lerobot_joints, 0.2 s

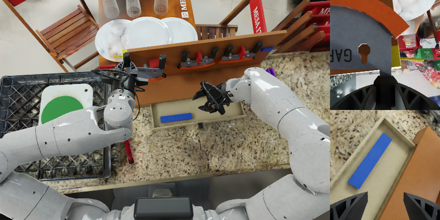R joints 58 -66 -86 -100 52 -43 30, 424 -147 171, 5 54 -84, 69 59 42, 40. L joints -44 -44 32 -128 47 2 -67, 518 128 315, 92 2 -38, 2 100 9, 24. Camera 137 4 974, 30 -1 -95, 0 -100 1
{"right_j1.pos": 58.4, "right_j2.pos": -65.9, "right_j3.pos": -85.6, "right_j4.pos": -99.8, "right_j5.pos": 51.8, "right_j6.pos": -42.7, "right_j7.pos": 29.6, "right_grip.pos": 44, "left_j1.pos": -43.6, "left_j2.pos": -43.6, "left_j3.pos": 31.7, "left_j4.pos": -127.8, "left_j5.pos": 47.1, "left_j6.pos": 1.9, "left_j7.pos": -67.0, "left_grip.pos": 27}

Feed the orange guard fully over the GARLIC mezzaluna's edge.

{"right_j1.pos": 56.8, "right_j2.pos": -70.6, "right_j3.pos": -85.5, "right_j4.pos": -99.3, "right_j5.pos": 68.8, "right_j6.pos": -30.6, "right_j7.pos": 41.5, "right_grip.pos": 56, "left_j1.pos": -32.4, "left_j2.pos": -61.1, "left_j3.pos": 35.7, "left_j4.pos": -125.7, "left_j5.pos": 56.0, "left_j6.pos": 23.8, "left_j7.pos": -81.0, "left_grip.pos": 0}
